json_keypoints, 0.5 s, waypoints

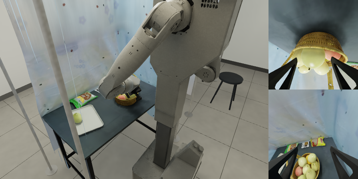R 446 -255 407, 94 -3 -34, -14 -94 -31, 89. L 369 -32 111, 38 -33 -86, 38 91 -18, 89. Base. Camera -371 950 1003, 49 -67 -56, -81 -59 0
{"right": {"points": [333.0, -252.0, 448.1, 453.2, -203.7, 423.4, 438.0, -306.6, 390.1]}, "left": {"points": [323.4, 7.4, 215.0, 389.9, 17.6, 101.6, 348.9, -81.4, 121.0]}, "base": [0.0, 0.0, 0.000]}

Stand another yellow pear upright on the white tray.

{"right": {"points": [333.0, -252.0, 448.1, 453.2, -203.8, 423.4, 438.0, -306.7, 390.1]}, "left": {"points": [333.3, -0.6, 195.8, 399.7, 10.5, 82.2, 358.4, -89.5, 101.5]}, "base": [-0.2, 0.2, 0.000]}
